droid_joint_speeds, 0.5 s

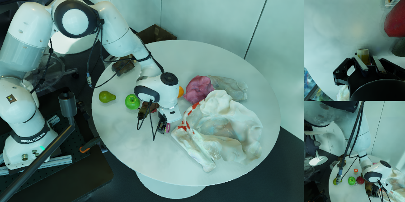R joints 14 42 -25 -121 40 154 9, 529 -134 11, -1 0 -100, 78 62 0, 46. Camera 172 -672 999, 30 56 -77, 88 -47 0

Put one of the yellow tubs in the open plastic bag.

[0.10, -0.13, -0.12, -0.05, -0.09, -0.11, 0.08, 0.95]
